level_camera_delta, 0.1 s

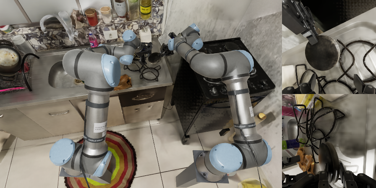R 136 937 959, -73 67 -15, 66 74 9, 26. L 26 918 907, 35 89 28, -15 35 -93, 80. Camera 1159, -1 84 54, 100 2 0

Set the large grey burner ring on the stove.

R500492501501500501474 L500499500500500500508
